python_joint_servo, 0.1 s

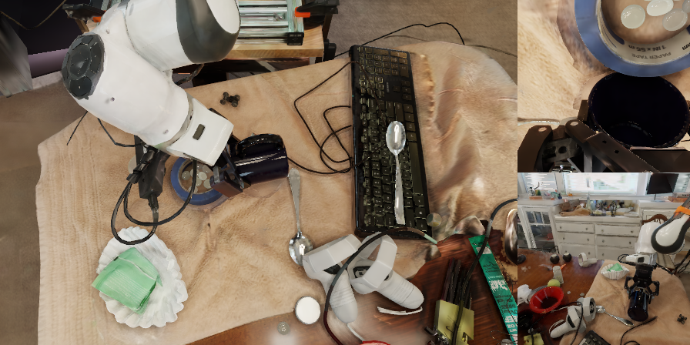R joints -51 31 52 -138 5 151 -110, 460 118 48, -12 47 -87, -98 -21 2, 83. Camera 777 145 641, -45 0 -89, 0 100 1
arm.servo_j([-0.897, 0.543, 0.911, -2.415, 0.086, 2.628, -1.912])
arm.gripper.move(0.083)

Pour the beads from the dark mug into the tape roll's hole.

arm.servo_j([-0.882, 0.552, 0.896, -2.422, 0.082, 2.674, -1.903])
arm.gripper.move(0.043)
